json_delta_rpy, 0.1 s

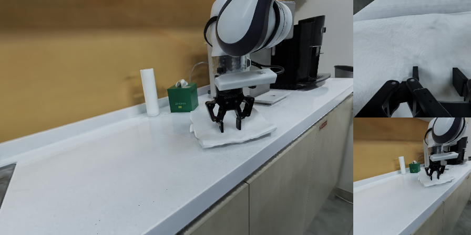R 568 4 18, 3 -2 -100, 52 85 0, 46. Camera 241 403 242, 80 -51 -32, -57 -81 -14

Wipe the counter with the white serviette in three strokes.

{"arm": {"position": {"x": -0.9, "y": 11.9, "z": -0.3}, "rotation": {"roll": 0.0, "pitch": 0.1, "yaw": 0.0}}}
